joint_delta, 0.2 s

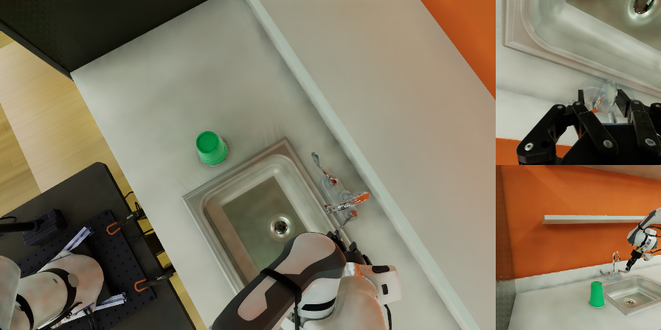R joints -48 39 26 -102 12 153 -68, 678 -262 207, 39 19 -90, -43 90 1, 49. Camera 510 -63 965, 7 12 -99, 86 -51 0

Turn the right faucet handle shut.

R477522502538503478471501
